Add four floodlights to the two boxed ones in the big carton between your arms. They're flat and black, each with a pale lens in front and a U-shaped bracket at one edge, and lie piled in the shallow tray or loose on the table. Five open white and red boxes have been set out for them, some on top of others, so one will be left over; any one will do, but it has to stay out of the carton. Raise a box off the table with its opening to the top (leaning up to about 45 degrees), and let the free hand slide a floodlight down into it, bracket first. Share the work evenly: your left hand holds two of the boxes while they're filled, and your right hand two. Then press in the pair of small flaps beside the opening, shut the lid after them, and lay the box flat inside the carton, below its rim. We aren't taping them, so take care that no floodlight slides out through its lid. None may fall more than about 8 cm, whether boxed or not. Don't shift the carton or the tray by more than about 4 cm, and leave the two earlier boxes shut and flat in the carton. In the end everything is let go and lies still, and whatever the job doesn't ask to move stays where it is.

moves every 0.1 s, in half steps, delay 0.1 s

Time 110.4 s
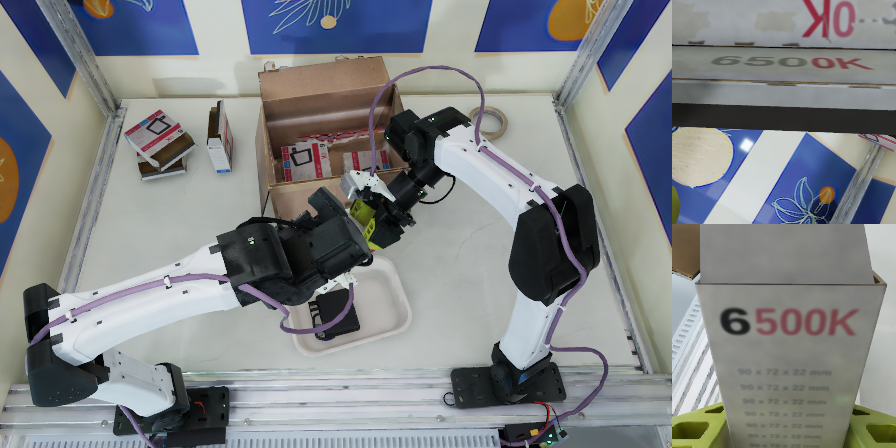C559 R509685354432558456466529590037 L485661353497556583425554461093

R482492526534484521490 L516496482476528476500
R479492534543480526490 L533522480468536473500
R474492540548476530490 L544532479466540469500
R472490542551474532490 L548532477471542469460
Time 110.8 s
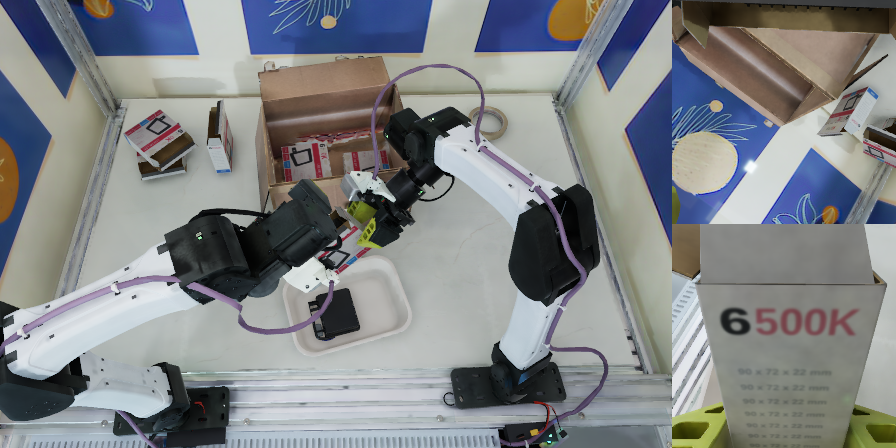C559 R508685356431559458459517590037 L482657350510562578427558463093

R471490544552474530490 L550524478473540469460
R475492539542480525490 L548516481481532475477
R476494537540482523490 L547514486484530478500
R475496536537480524490 L545516487486528479500
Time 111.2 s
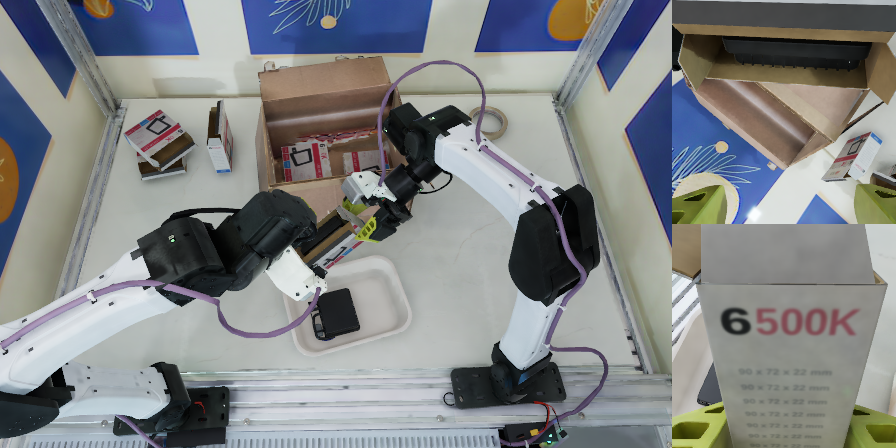C559 R507684359429559461450496586037 L484661348525568569428561466052

R476496534536482523490 L539514489488526480500
R478496531532484520490 L536510490489522481500
R479496530528486519490 L535510491489520484500
R481496528525488517490 L532512495491518485500
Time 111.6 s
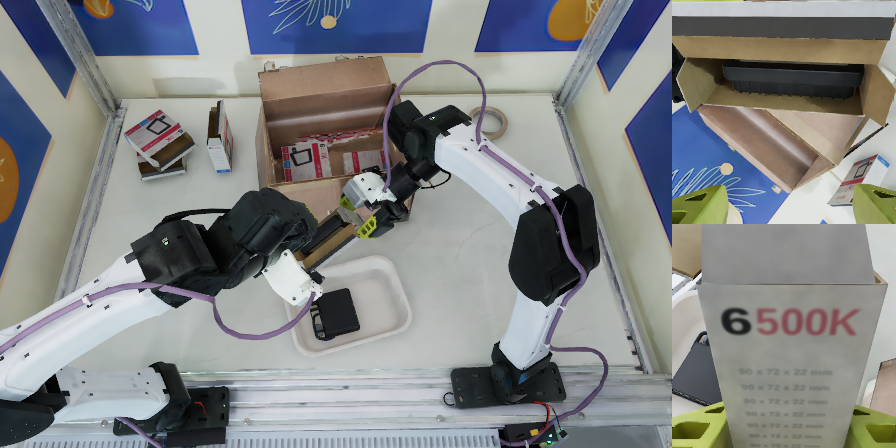C559 R506684360428559464445482581037 L485663347533570564428562469051

R482496524517490513490 L529510495493514487500
R483496522514494511490 L528504496494512488500
R483496522510496510490 L528496496494510488500
R483498522508496509490 L527496498494510488500
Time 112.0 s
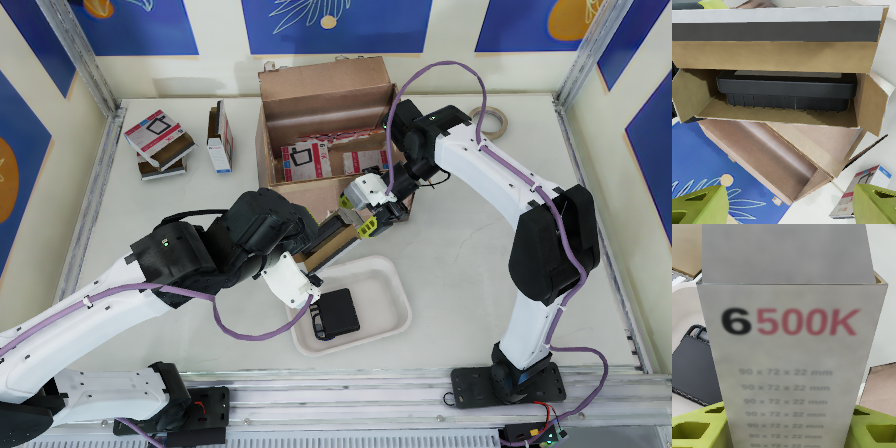C559 R505684361427559464442476578037 L485665347535571561428562470051

R484498521508496509490 L527496498496508489500
R485498519507498508490 L527496498496508489500
R490498513504498505490 L524496498496506489500
R494496505 L518498499496506492500
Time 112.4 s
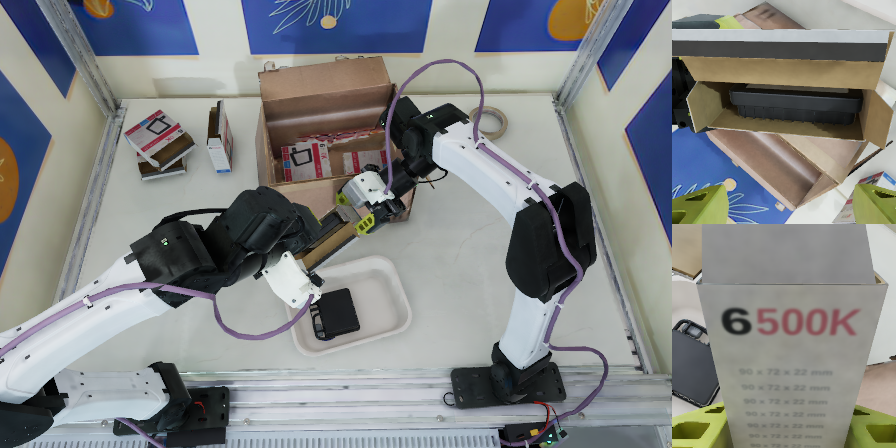C559 R504684363427559465442472577037 L487665346538570560429564470051

R496496502 L512500501
R497496498 L507502501
R498496496 L503504500
R500498497 L502504501
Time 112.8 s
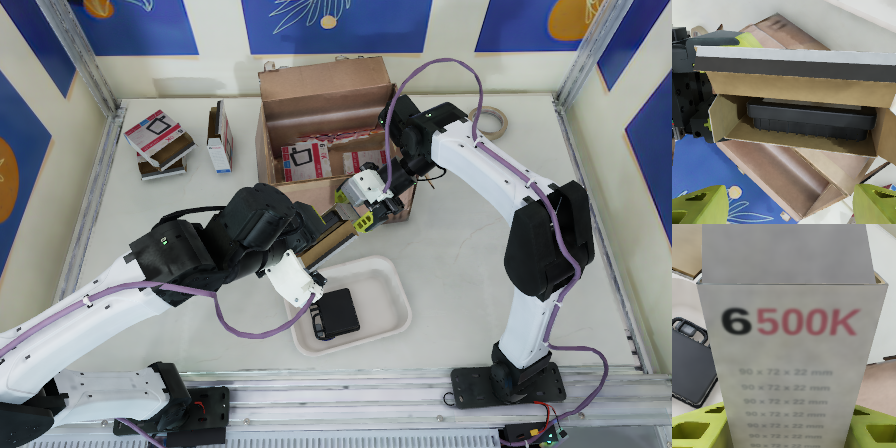C559 R503684364426558466442471576037 L489664346542570558431566471051

L499504502
L499504502
hold
hold
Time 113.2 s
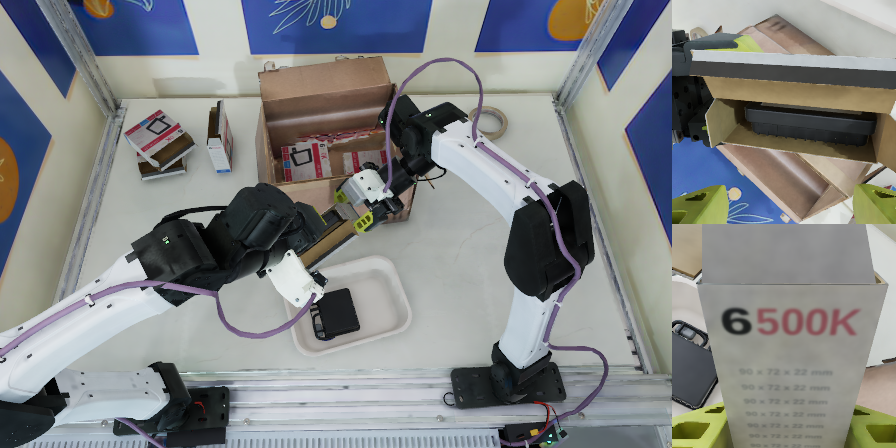C559 R503684364426557465442471576037 L489664346542570558430566471051

hold
L525498517505502496479
L550496534509506492479
L561494542510508487490
L569484548513508483500
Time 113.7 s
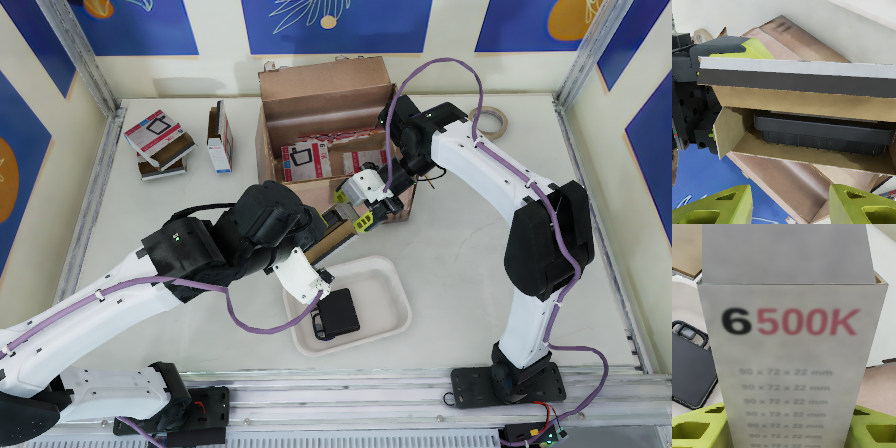C559 R503684364426557465442471576037 L493665349543569558430566473031

L573470549516510477500
L557492541512508481500
L535514533506504489500
L509516515505502494500
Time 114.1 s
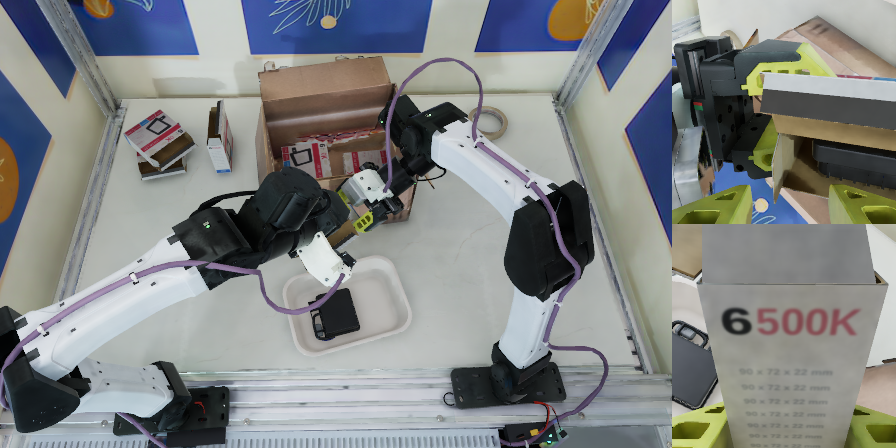C559 R503684364426557465442471576037 L501666356549563560434572478031

L493514502
L486514489493496509492
L480510480483490522492
L483504487488492516489
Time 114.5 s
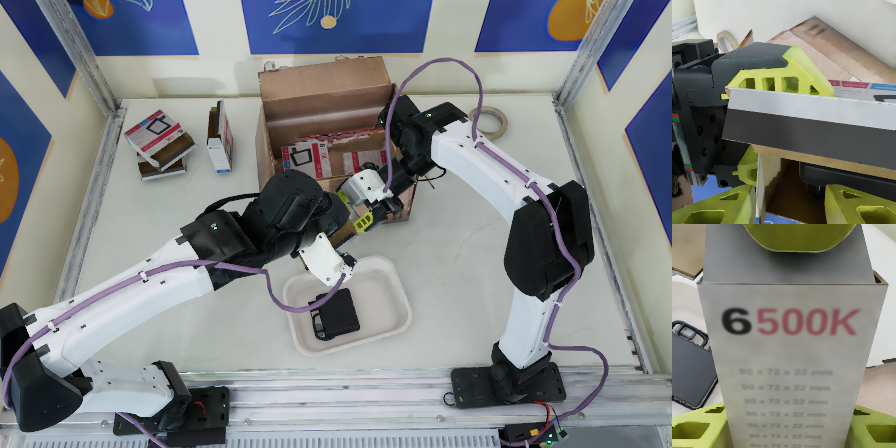C559 R503684364426557465442471576037 L501669357548565559433570477023

L481508498493492509493
L486524502495496506500
L490538503494496508500
L486536499494496508500
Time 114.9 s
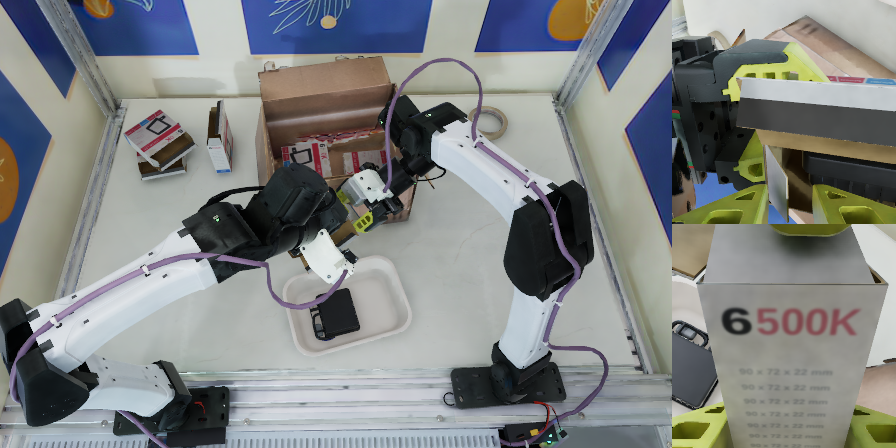C559 R503684364426557465442471576037 L501669357546567559432569475017

L478532496494496508500
L463494469494494508500
L451456442494494508500
L435466434495496506534
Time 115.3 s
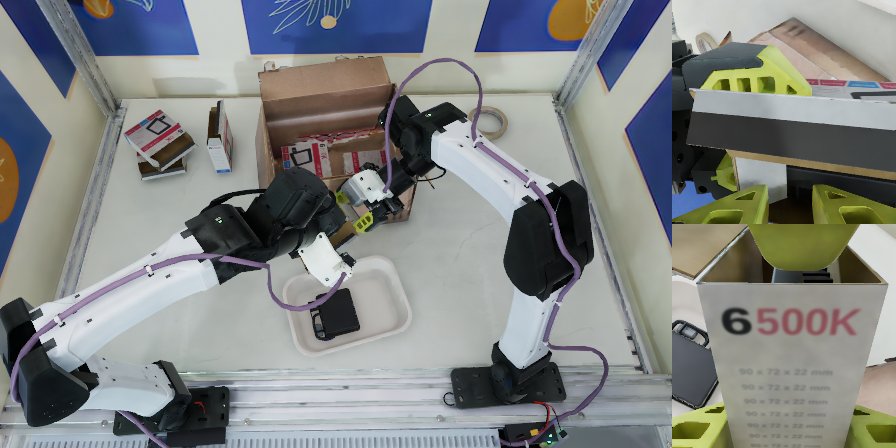C559 R503684364426558465442472576037 L499672357543570557430566473017

L421482439499498502534
L420510453498498503518
L418538452495498506500
L420544453494498508500
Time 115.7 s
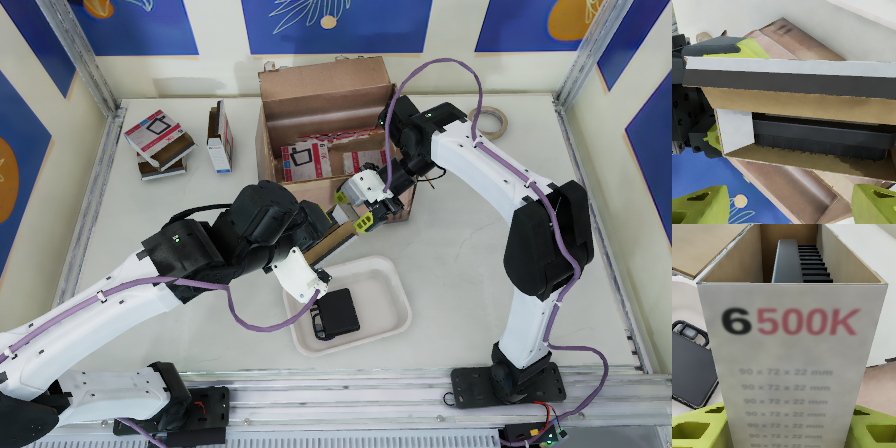C559 R503684364426558465442472576037 L490668349544569558430567473050

L433534458495500506500
L468530485499500502500
L505534514500502500500
L514540521
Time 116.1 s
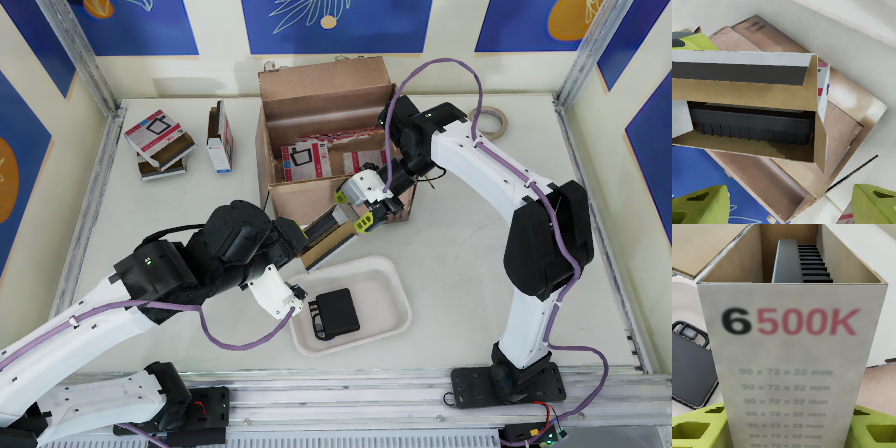C559 R503684364426558465442472576037 L482673345542570558430565472050

L518528519500500500500
L525492510
L534466506501496498500
L546454513504498495500
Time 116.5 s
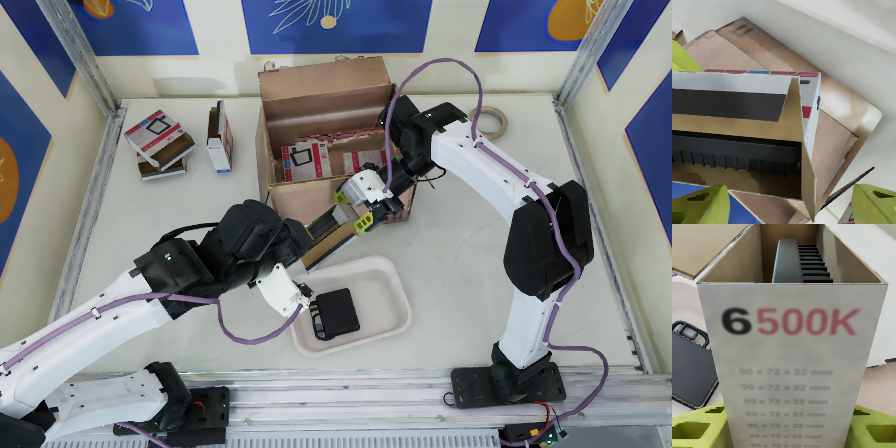C559 R503684364426558465442472576037 L484678348540572556428563471050

L551446519505496491500
L538462522505496491500
L542464528507496488500
R495498496 L535484527507500488500
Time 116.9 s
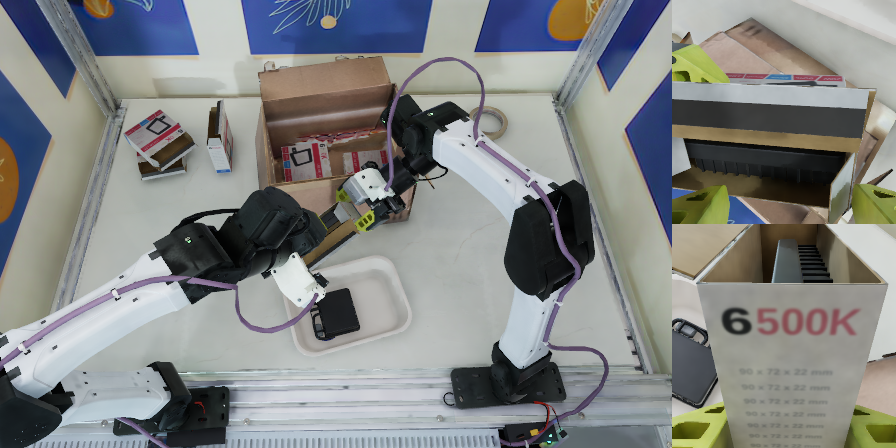C559 R504684365426558466443472577037 L489676350539573556427561470051

R493496492 L529500528505500491500
R492494491 L530484523507500488500
R492494494 L526474518507500488500
R498496499 L498450483501498496500
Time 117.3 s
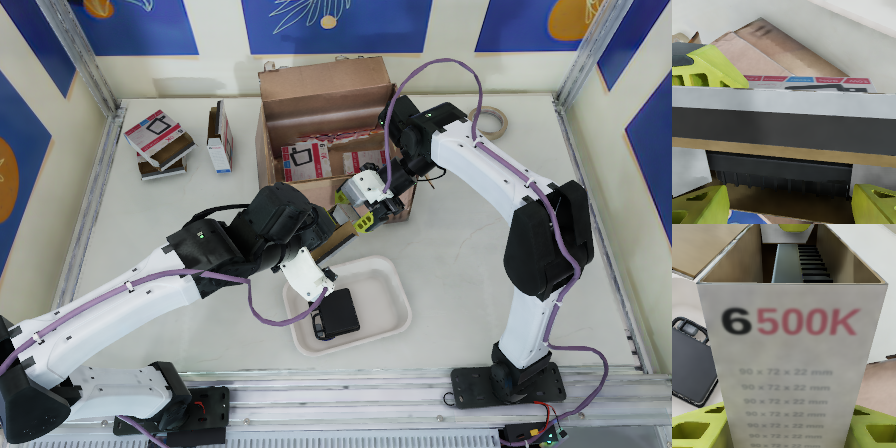C559 R503685364427558465442472576037 L492676353541572557428563471051

R500496503 L476424453499494502500
R502498504 L472434451489490517500
R504502505 L467466454478486531500
R504504505 L471490472475484536500
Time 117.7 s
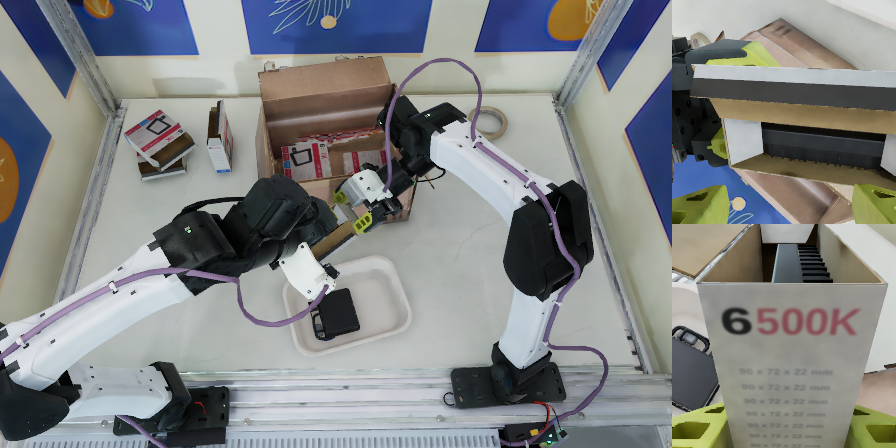C559 R503684363425556464442471576037 L493665350542571556429564471051

R504504505 L479502481473486538500
R504504505 L478504480481490528500
R504504505 L476498479489492517500
R504504505 L472504478493494512500
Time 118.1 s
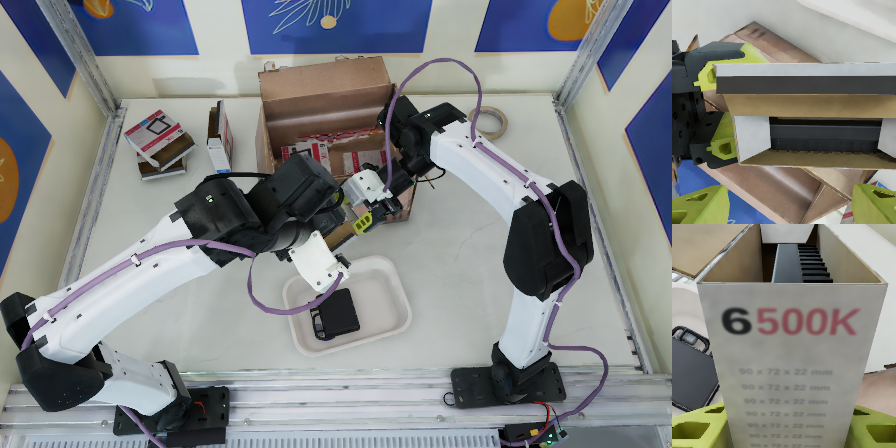C559 R503684363425556464442471576037 L494663349530581550423552462051

R504504505 L476502482495494509500
R502504504 L483496487499494507500
R503504502 L484496488499496507500
R503504502 L486494492499496504500
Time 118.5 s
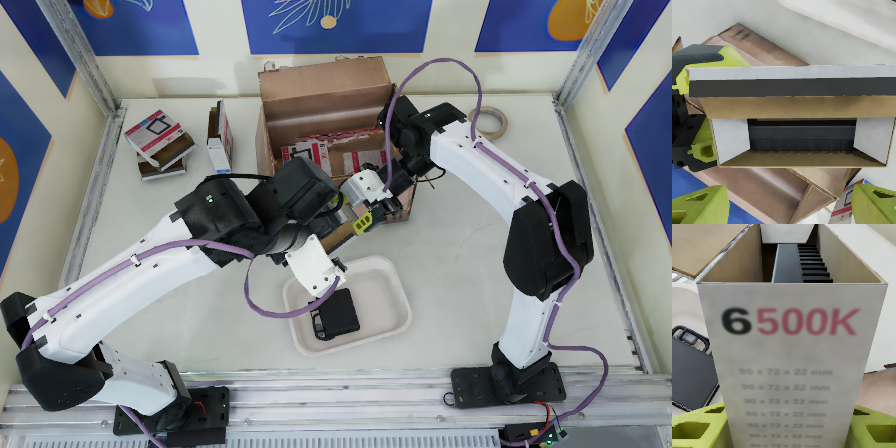C559 R503684363426556464442471576037 L492664348527583549422548460051

R502502501 L490496497
L494498498
hold
hold
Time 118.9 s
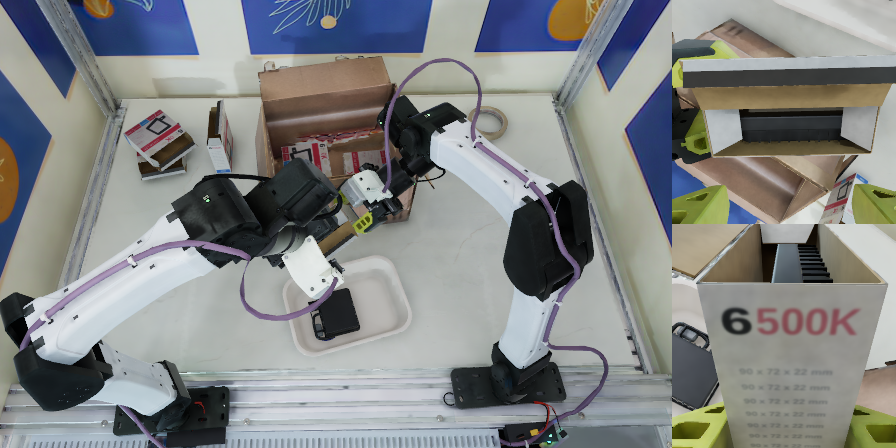C559 R503684363426557465442472576037 L491664347525584549422547459051

hold
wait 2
R500500500482514494490 L512510481
R500498500464528485490 L521520460500498497500
R500500500467526487490 L533532447
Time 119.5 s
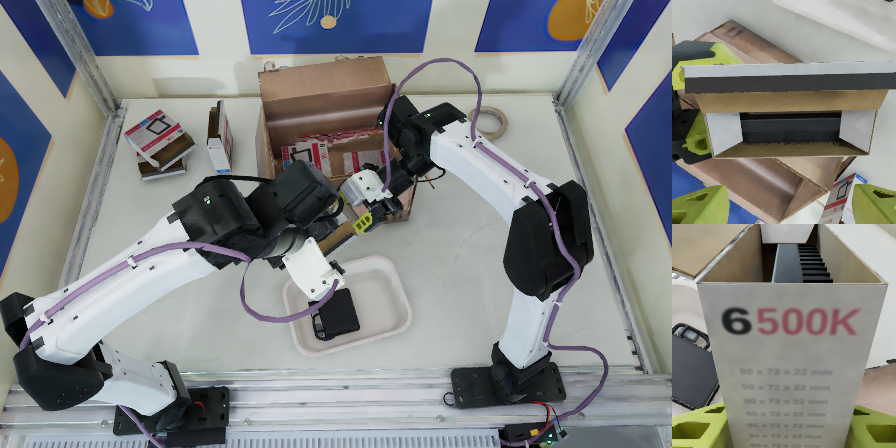C559 R503684363426557465443475578037 L492663345525584549422547460051

R500500500477518490490 L537542445497498500500
R500500500488510496490 L535540471500498497500
R500500500492506497490 L535540497502498497500
R500500500496504499490 L529558528501498498500
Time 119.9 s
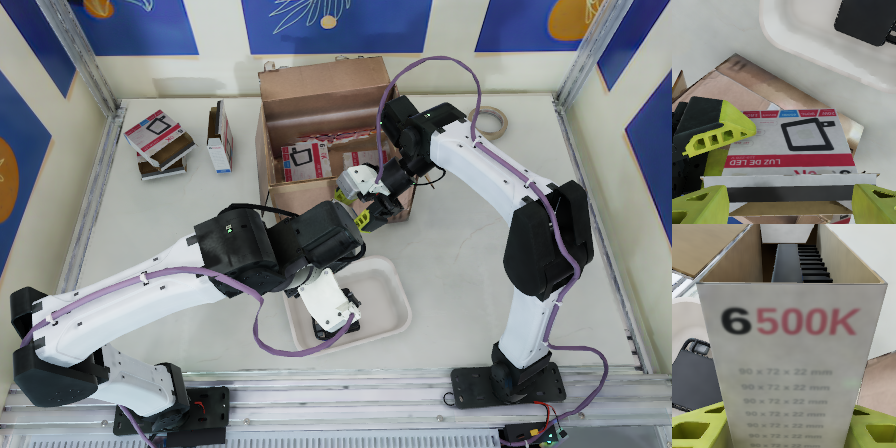C559 R503684363426557465449486585037 L497667336527584547420547461051

L528570545500502497500
L512554543
L499532534498504499500
L484488523500508497500
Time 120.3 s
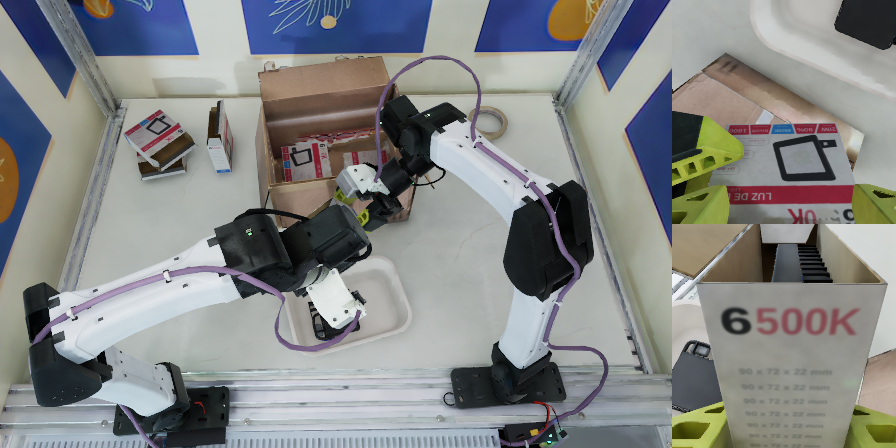C559 R503684364426557465450488586037 L499675341525584548421546460051

L468462518498510499500
L466456514500508497500
R501500496 L472450526503508492500
R502500494 L478460538506506489500
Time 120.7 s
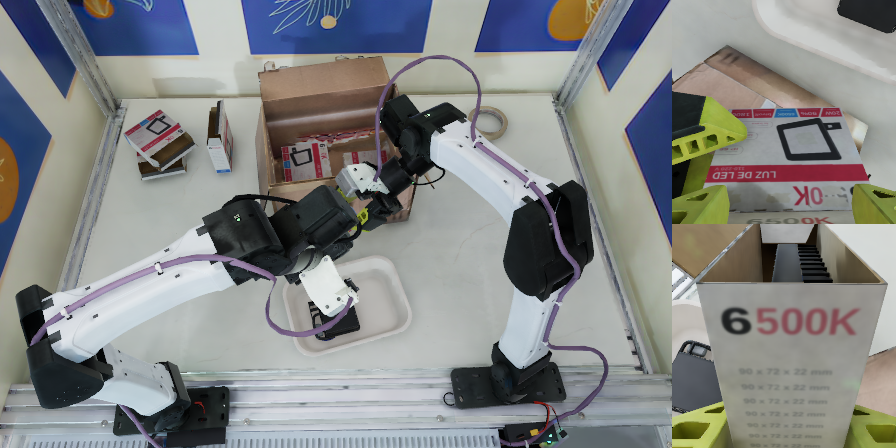C559 R503684364426557466450487586037 L496671344526584547421546461051

R502500494 L480476545503506492500
R501498496 L484484543502508494500
R501496496 L490506545501508496500
R500496497 L495526549498508499500
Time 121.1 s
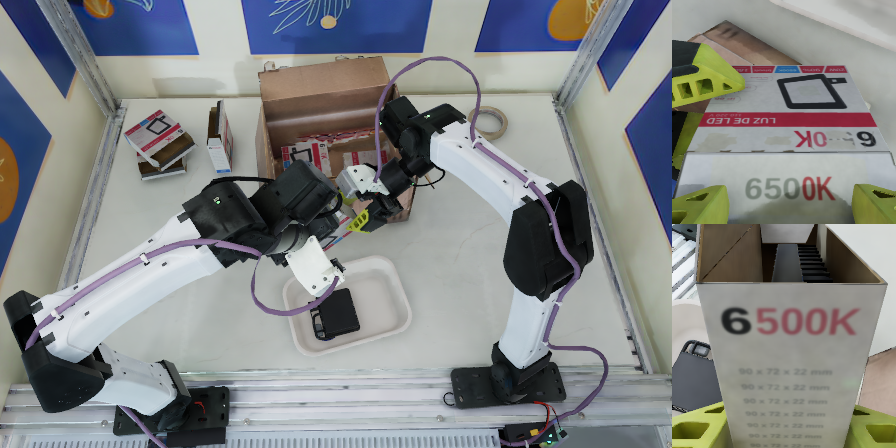C559 R503685364426557465450488586037 L491669351525584548421547460051

R500496497 L504540546498508499500
L511554539497506500500
L511550521496506502500
L509534512494506501500
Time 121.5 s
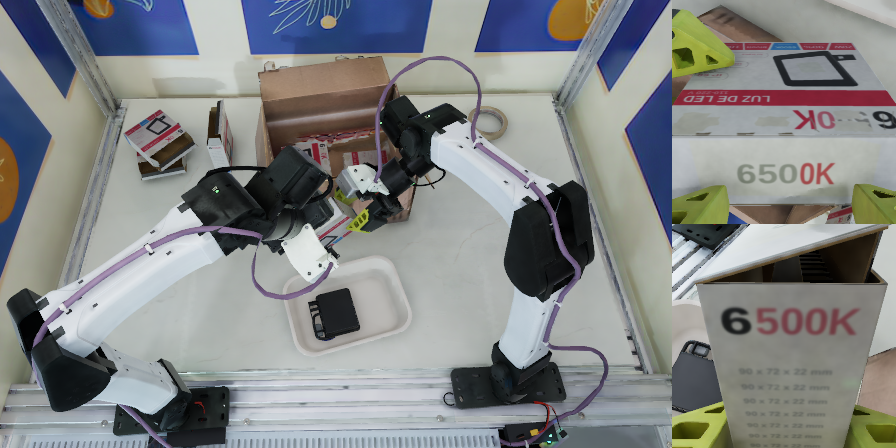C559 R503684364426557466450488586037 L489672357524584549421546460051

L501502493
L496486479497504500500
L492474471
L488466470497500500500
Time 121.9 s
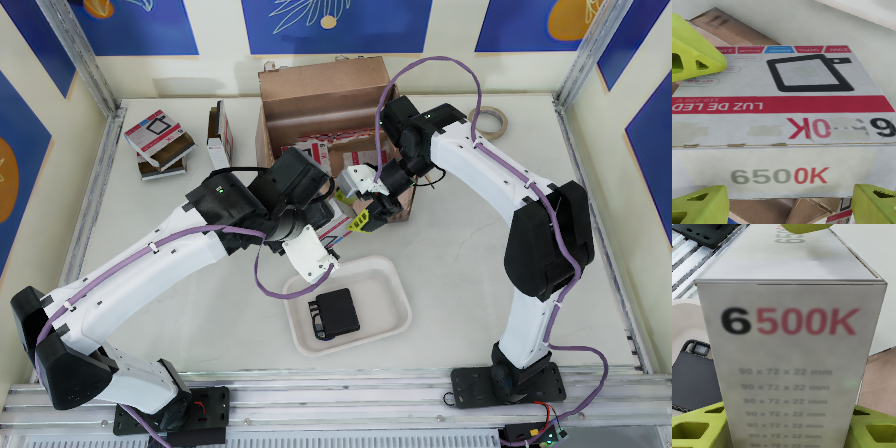C559 R503684364426558466450488586037 L489673356524585548421545460051

L488470470
L487472475
L488476480501498498500
L489474484
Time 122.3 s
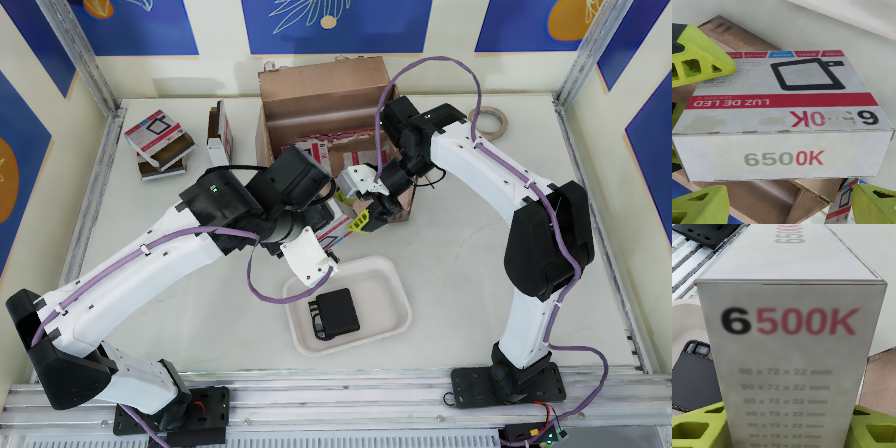C559 R503684364426558465450488586037 L489669353524585547420545460051

L491474485
L491472485502500497500
L491472485
L491476485502502497500
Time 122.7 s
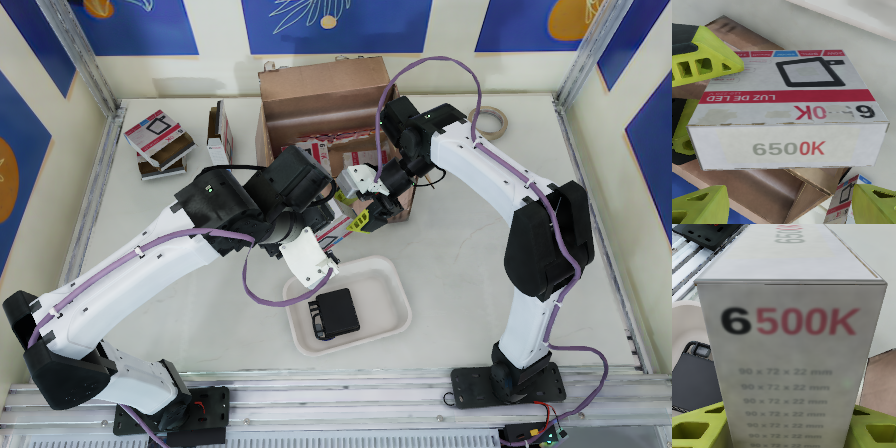C559 R503684363426557465450488586037 L490666351524585547420545460051

L490482490
L491486493
L492486494
L492486494
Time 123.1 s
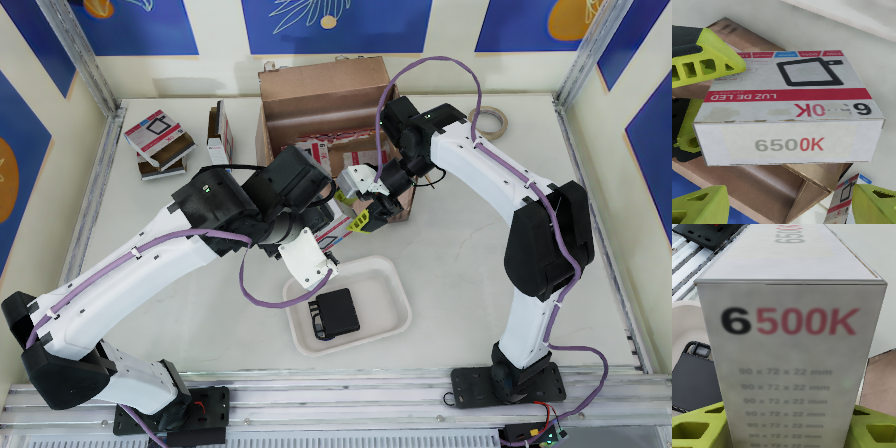C559 R503684363426557465450488586037 L489665350524585547420545460051

L492486494
L494488495
L497492498
hold
hold
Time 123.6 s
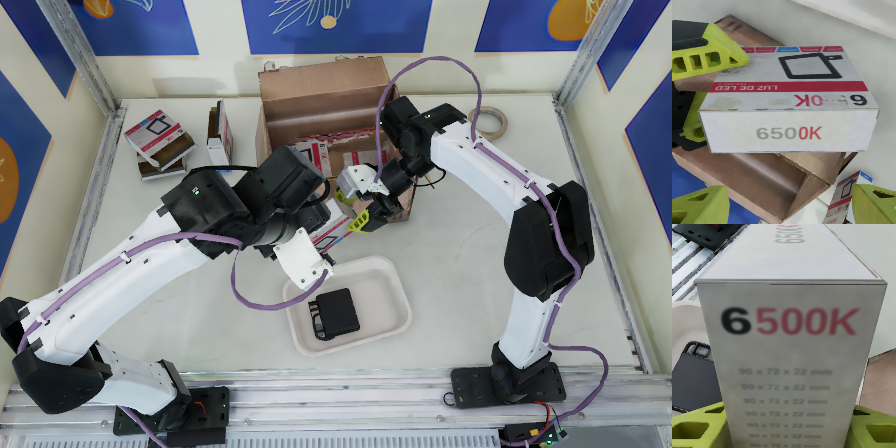C559 R503684363426557465450488586037 L488663350526584548421547461051

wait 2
R524480506506500499490 L491504521502492494494
R545462510512498497490 L480506542504484488494
R566444516516498495490 L475510559505476484500
R562450515516500495490 L479510557505478484500
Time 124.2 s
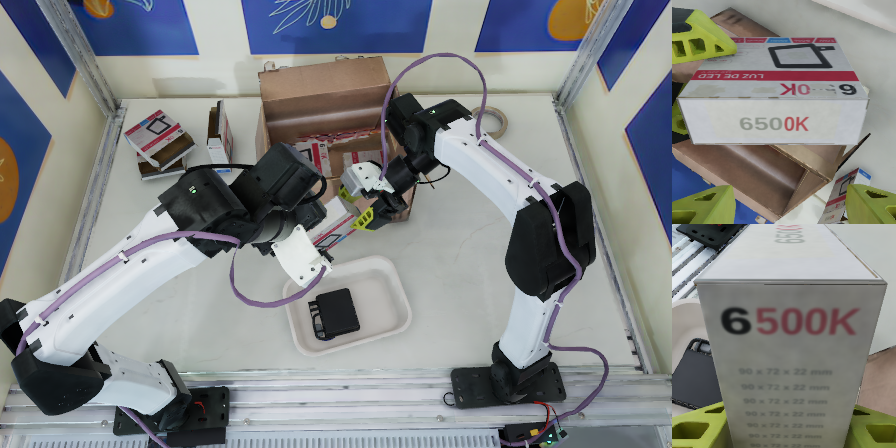C559 R506681364425557466450486585037 L486663352525583550423548458045

R574474499515502484490 L479512560506478482500
R585498485512506471490 L474516566507474478500
R598506485514510463490 L464518576508470476500
R577514489510508467490 L480510558507478478500
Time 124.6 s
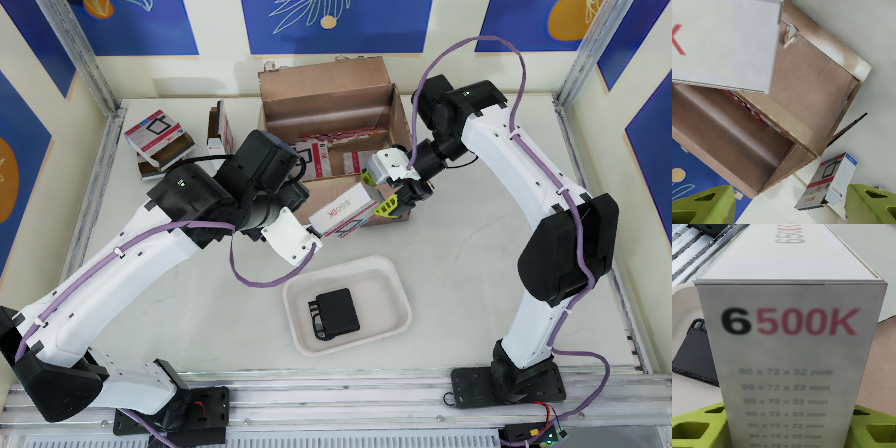C559 R516673365426562474452478585037 L479665361521580555432553450045

R550522498511512470490 L483508558509480479500
R525530510512516471490 L477512563508478476500
R517530521516520472490 L461518573508472476500
R502506540525522481490 L457524578508470476500
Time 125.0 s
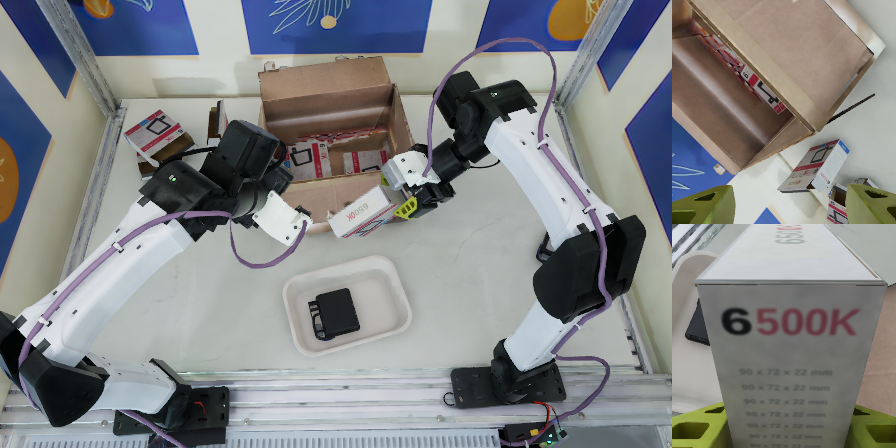C559 R523671364431570483454476586037 L473667370518577561442558443045

R490484553530522491490 L463526577510472477500
R481470564531522496490 L464532579508472476500
R481472564530518498490 L474530566508478481500
R472460572532518502490 L472532569506478479500
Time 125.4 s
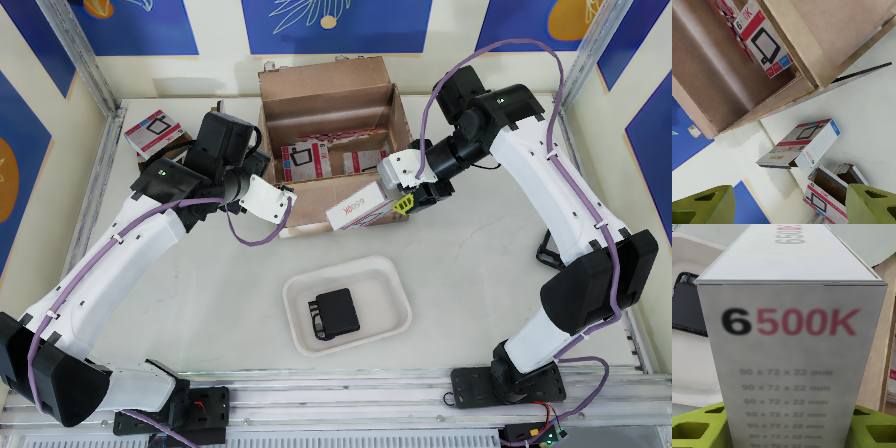C559 R522668367432573494459469586037 L464670379513574566456564437045

R464452579532518505490 L468538571506476479500
R457442588535518507490 L457544578506474479500
R461454583531518506490 L467540565505478481500
R458460586528518506490 L467538565508480481500
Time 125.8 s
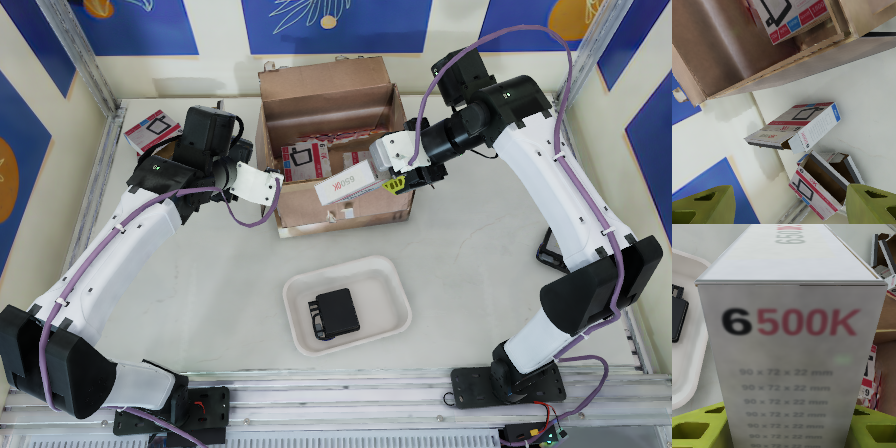C559 R517658372428569507465455582037 L456673387508571570469568434045

R456464590525518507490 L463536567509478479500
R451452596530520511490 L451542573508474476500
R457456588528518509490 L461540563506480479500
R458450586529520512490 L461540561508480481500
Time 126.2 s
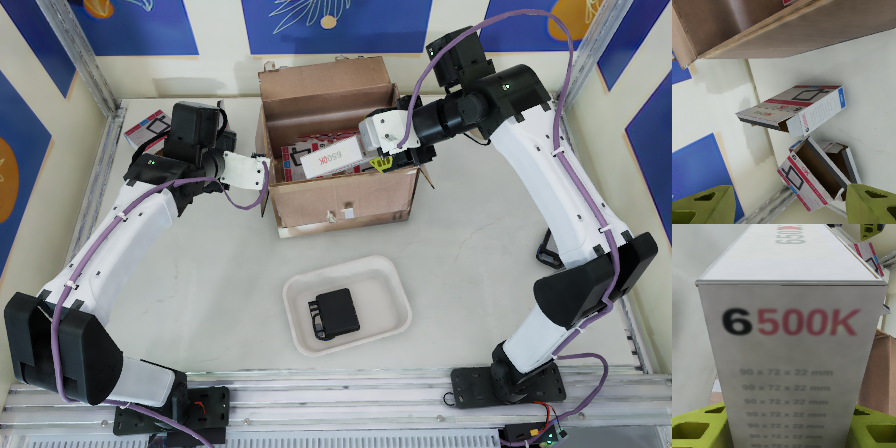C559 R512650378425564516470446579037 L449676395503569573482572433045

R454442588530520513490 L458540561509480479500
R449434595532522515490 L447546565509476479500
R454444588530520513490 L454544556508480481500
R456444595530526513490 L464542546506484482500
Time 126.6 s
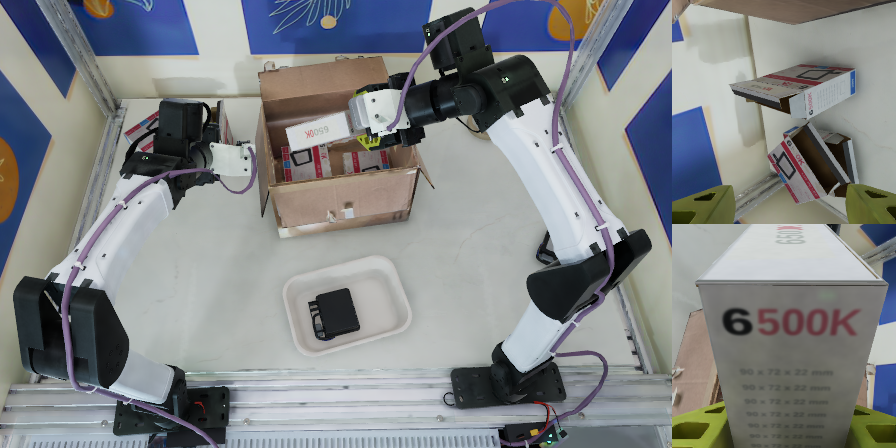C559 R507641383421557524476437574037 L440680402499567575495574433045

R456442602532530515490 L472536539507488485500
R451430612535534517490 L469538539505488486500
R459442602531532516490 L474538533504490488500
R470470614527542508490 L469540537505488486500
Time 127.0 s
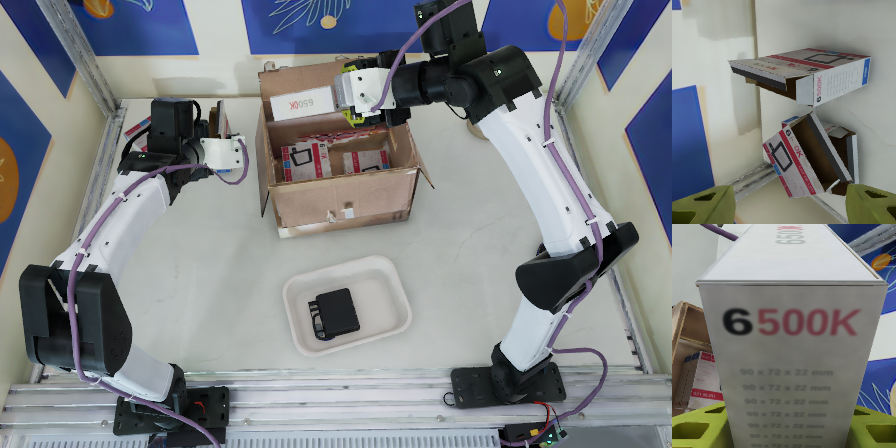C559 R502633389420550533484429568037 L435682406496565576503576435045

R478496630523552503490 L462538542507486485500
R482502628523550500490 L465534541507486485500
R490526621516548495490 L465534539505486486500
R501540610515546491490 L468528538508488486500
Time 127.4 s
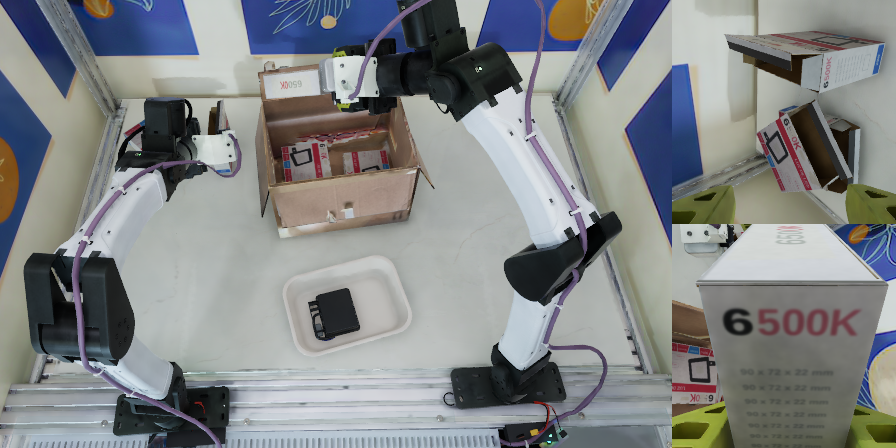C559 R499635398426550545491427567037 L430685410492565576510576436045

R504552602513546487490 L464524540510486487500
R502548592513540490490 L466522537511488489500
R504564592510540487490 L464518540511488489500
R512576593508542483490 L461514543513486490500
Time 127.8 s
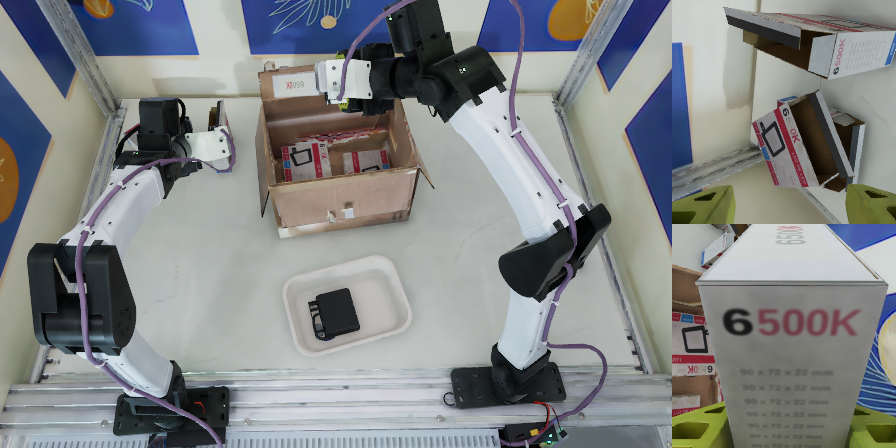C559 R501642404436556553493428569037 L425687413489564576517577438045

R518584595509544479490 L453514547513482490500
R511564587511538486490 L462508542512486491500
R515564582512538484490 L464504540513486493500
R520566579513538483490 L463500537515486494500
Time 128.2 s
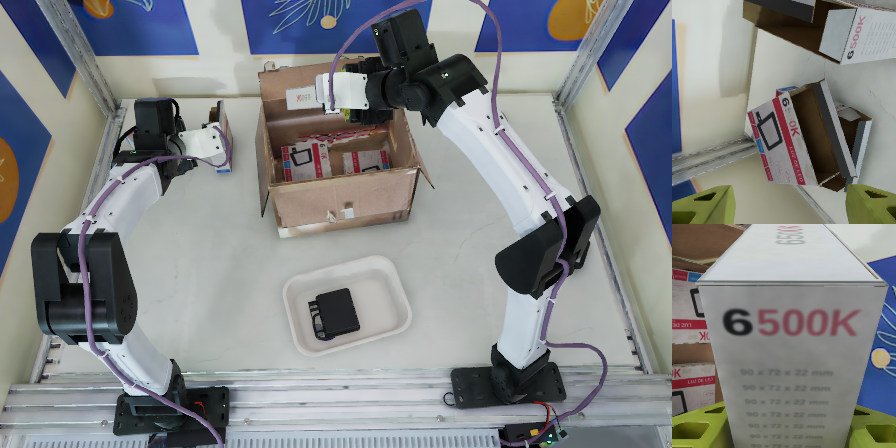C559 R505654409449565556492431572037 L421691416486563576523577440045

R527576579514540478490 L459504539515486494500
R534586577512538474490 L455510538513484493500
R538588575512538474490 L456510537512484494500
R541588575514536473490 L456508537512484494500
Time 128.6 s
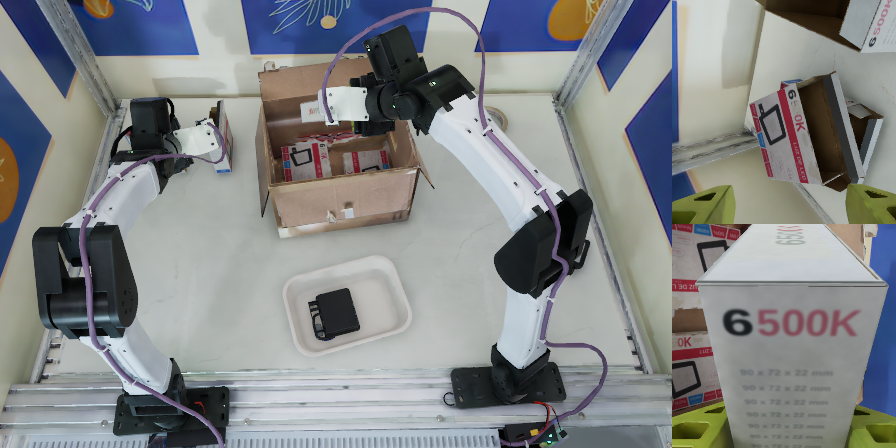C559 R509665411462572558491435575037 L417692418484562576527577443045

R533566571516532479490 L464502533514488495500
R539564571517532478490 L461504533514488495500
R543568572518530476490 L461506533514486495500
R552580570518530474490 L459512534512486494500
